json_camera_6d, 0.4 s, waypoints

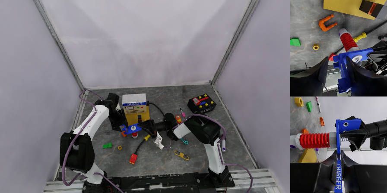R -32 188 850, -97 20 -16, 0 -63 -78, 7. L -132 192 840, 25 51 82, 90 -43 -1, 45. Camera 893, -2 -66 -76
{"right": {"position": [-0.032, 0.188, 0.850], "rotation": [0.254, 0.753, -0.608, -0.001, -0.628, -0.778], "gripper": 0.007}, "left": {"position": [-0.132, 0.192, 0.840], "rotation": [-0.354, -0.743, 0.567, 0.901, -0.434, -0.006], "gripper": 0.045}}

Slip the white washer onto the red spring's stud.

{"right": {"position": [-0.029, 0.190, 0.850], "rotation": [0.265, 0.744, -0.613, -0.005, -0.635, -0.773], "gripper": 0.000}, "left": {"position": [-0.142, 0.185, 0.837], "rotation": [-0.320, -0.709, 0.629, 0.944, -0.297, 0.145], "gripper": 0.053}}
